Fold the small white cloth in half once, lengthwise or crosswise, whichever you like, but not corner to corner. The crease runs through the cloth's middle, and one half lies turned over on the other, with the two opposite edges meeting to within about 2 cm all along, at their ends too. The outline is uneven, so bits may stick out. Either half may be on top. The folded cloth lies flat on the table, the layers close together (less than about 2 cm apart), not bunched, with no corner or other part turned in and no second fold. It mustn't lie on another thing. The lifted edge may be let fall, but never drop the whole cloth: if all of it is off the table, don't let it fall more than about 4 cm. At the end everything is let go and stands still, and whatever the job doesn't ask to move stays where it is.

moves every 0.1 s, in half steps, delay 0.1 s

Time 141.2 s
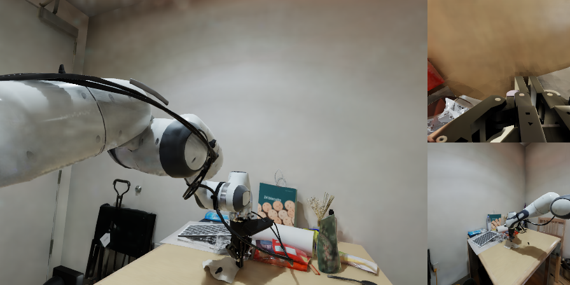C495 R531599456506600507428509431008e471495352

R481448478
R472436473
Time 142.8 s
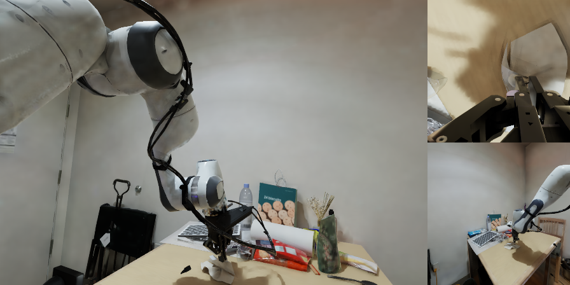C495 R512587438521596519432528432008e457459341

R455498452513506487491
R460496462511506490491
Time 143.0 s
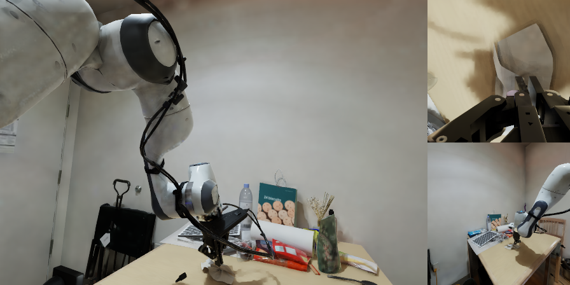C495 R509589435524594523433533433008e455457340

R465496473509506494491
R471494482508504495491
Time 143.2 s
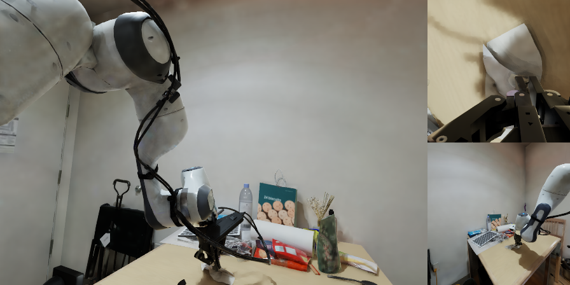C495 R507591432527593525434536434008e452457341

R477492488507504497491
R482494491507504497491
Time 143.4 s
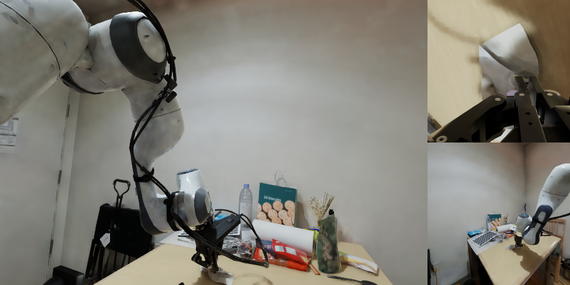C495 R506592431528592526435538435008e450456342

R483498494506504499491
R483502496506504499491
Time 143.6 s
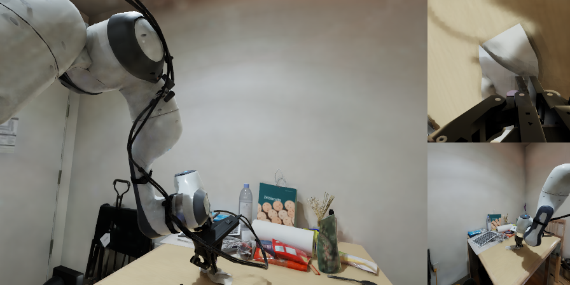C495 R505593430529592527435539435008e449457342

R484504499506504499491
R486500500506504499491
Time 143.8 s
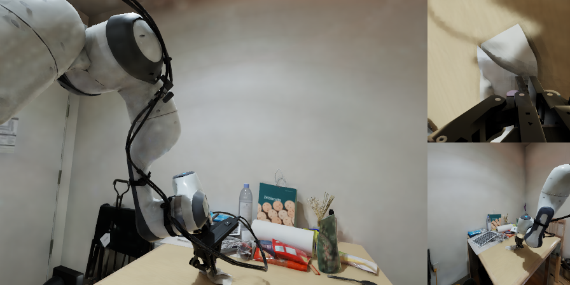C495 R505594429529592527435540435008e448457343

R487496501506504499491
R488490504504504500491
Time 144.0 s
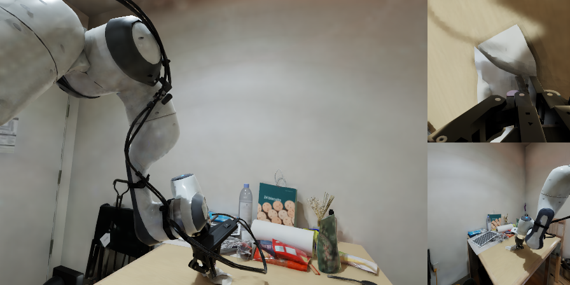C495 R505595429530591528435541436008e447458344

R490486505
R490484505
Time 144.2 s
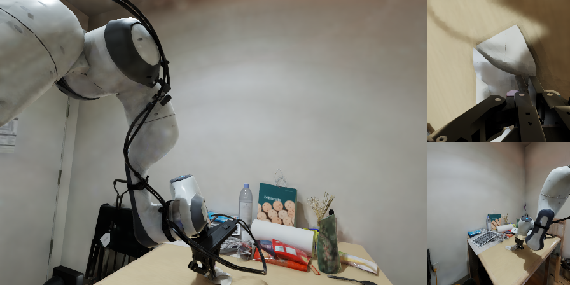C495 R505596429530591528436541436008e447458344

R490484505
R491484503
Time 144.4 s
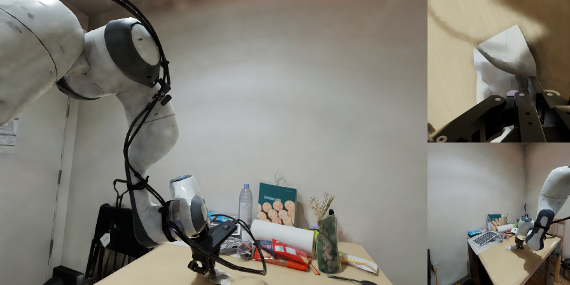C495 R504595429530591529435542436008e446458344

R492486502
R496488500
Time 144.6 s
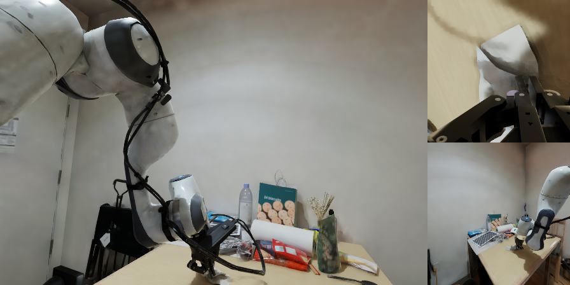C495 R504595429530591529435542437008e446458344

R498490496
R500496493
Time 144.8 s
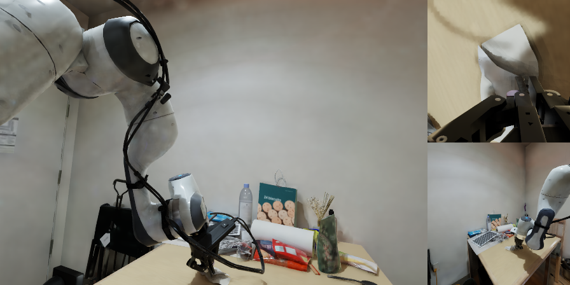C495 R503594430530591530434542438008e446458344

R498500492
R499502494
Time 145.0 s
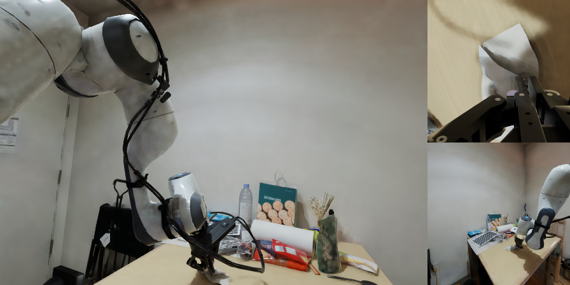C495 R503593430530591530434542438008e446457343

R499502497
hold
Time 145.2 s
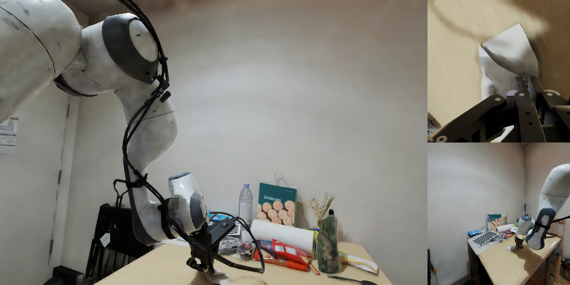C495 R503593429530591530434542438008e446457343

hold
hold
R500500500498500499516
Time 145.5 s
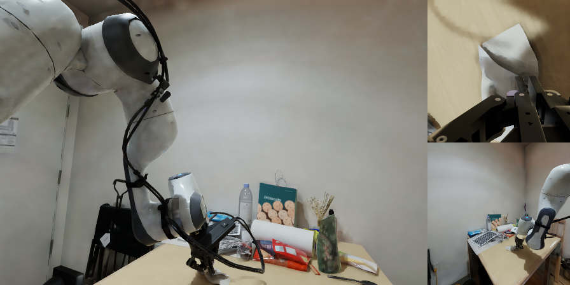C495 R503594429530591529434542438008e446457343

R500500500498500499516
R500500500498500499515
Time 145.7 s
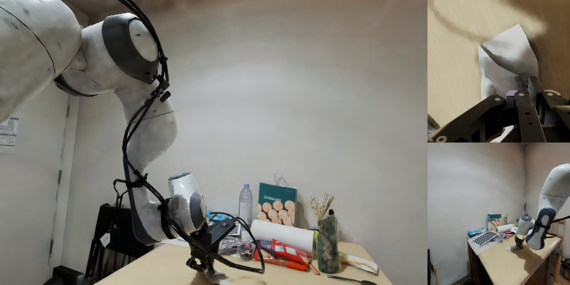C495 R503594429530591529434542438013e446457343

R502500501500500500506
hold
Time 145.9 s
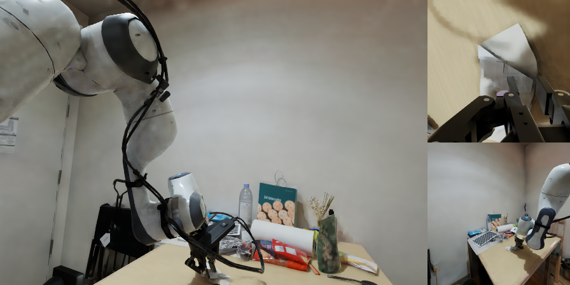C495 R503594429530591529434542437024e446457343

hold
hold
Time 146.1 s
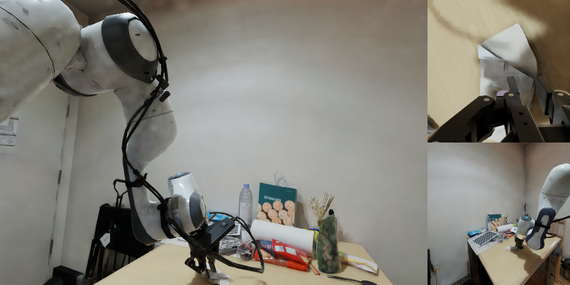C495 R503594429530591529434542437024e446457343

hold
hold
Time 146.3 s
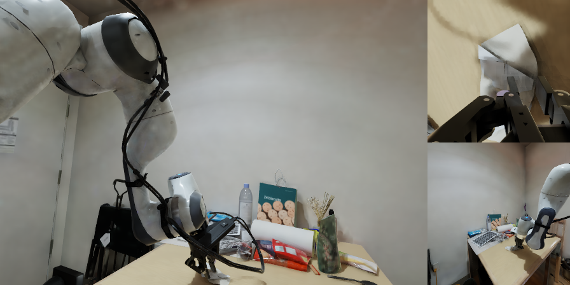C495 R503594429530591529434542437024e446457343

hold
hold
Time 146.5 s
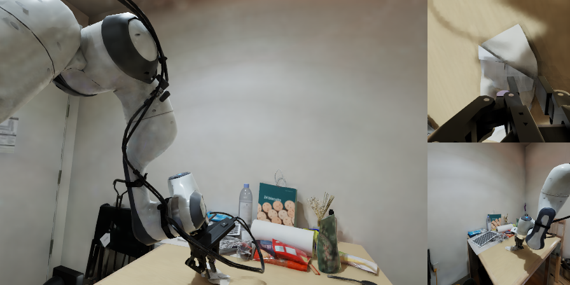C495 R503594429530591529434542437024e446457343

R495478497492500509500
R489456491484500518500
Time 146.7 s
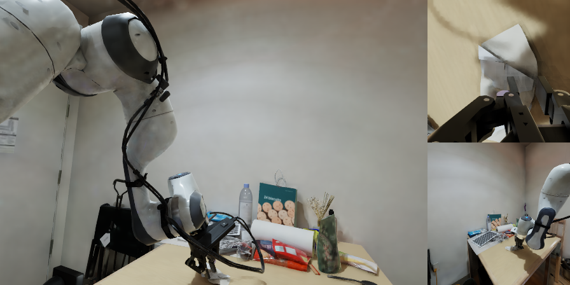C495 R503594429530591528434541437024e446456343

R488412492476500525500
R493372496474498529500
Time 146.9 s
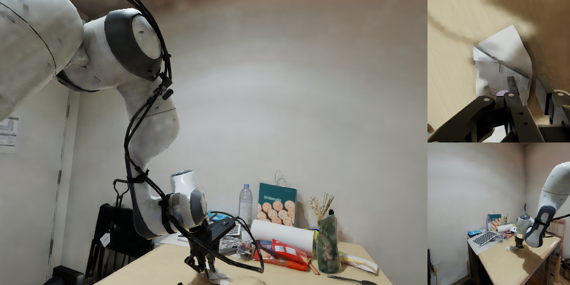C495 R502592428527594523432535436024e449454340

R503352507474496533500
R506350516474496533500
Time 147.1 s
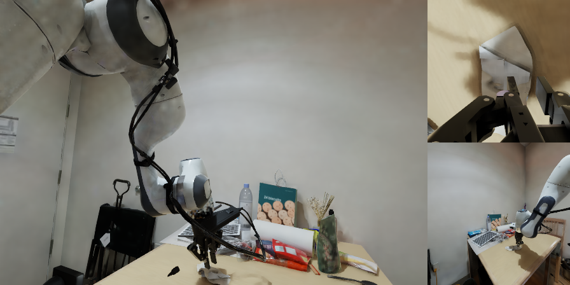C495 R503583427521596516429526435024e452450334

R508378524474496536500
R510408533474496536500
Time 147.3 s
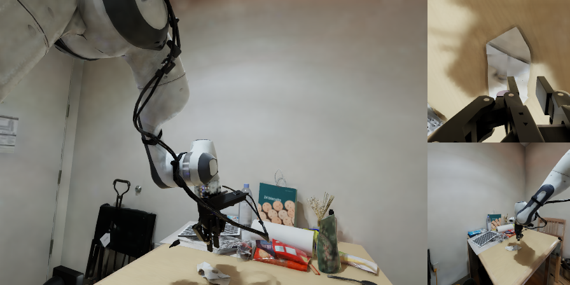C495 R504570427514599509427516433024e453446329

R504456531483496527500
R501492532492496519500
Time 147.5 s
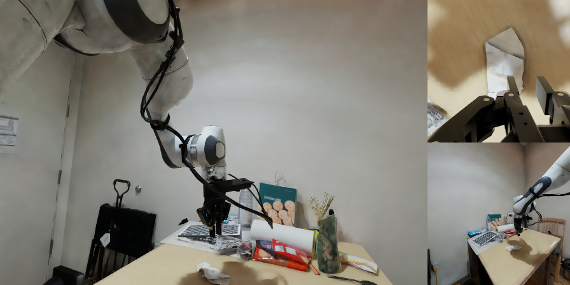C495 R506560427507600502426506433024e454445328

R495520530499496513500
R491532525500496512500
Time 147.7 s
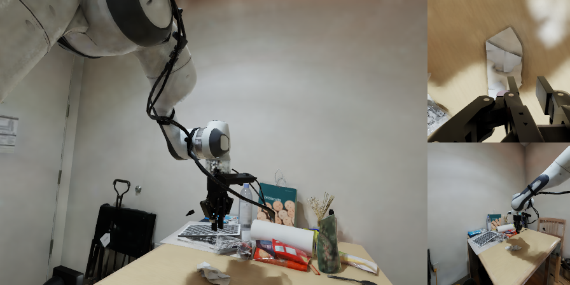C495 R507558428504600500426503433024e455446328

R490528522501496510500
R491520521502496508500
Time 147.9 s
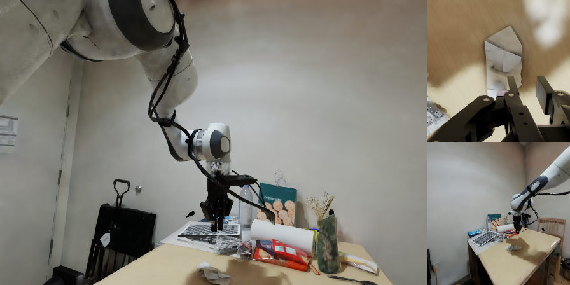C495 R506559429503600499427501432024e456448329

R495514516501498506500
R498508511
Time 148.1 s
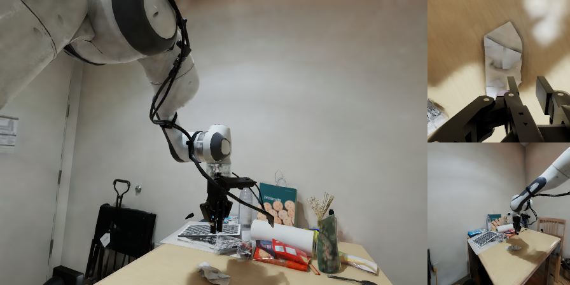C495 R506561430501600499427500432024e457449330

R500502504
hold
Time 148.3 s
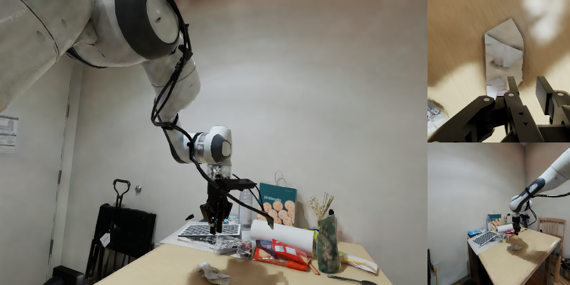C495 R505562431500600499427500431024e457450331

hold
R498498496
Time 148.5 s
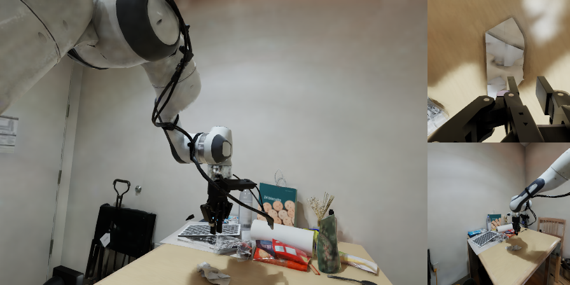C495 R506562431500600500427499431024e458450331

R498498496
R498500496
R498500496
R498500496
R498500496
R498500496
R498500496
R498500496
R498500496
R498498496
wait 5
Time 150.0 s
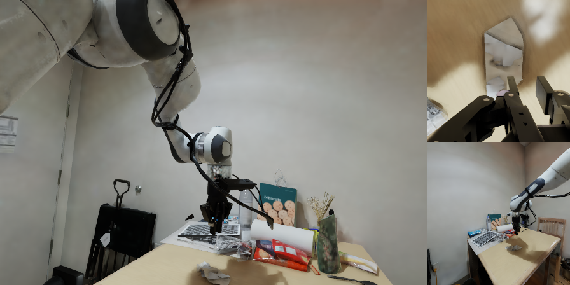C495 R505562431499600499427499431024e458450331

hold
hold
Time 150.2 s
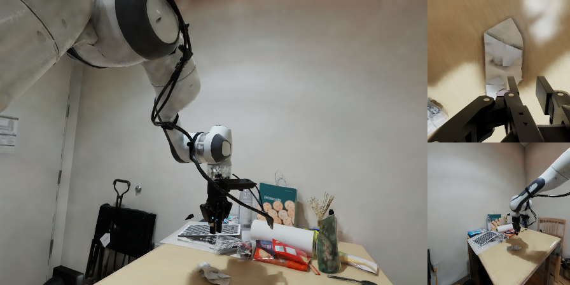C495 R505561431500600499427499431024e457450331

done
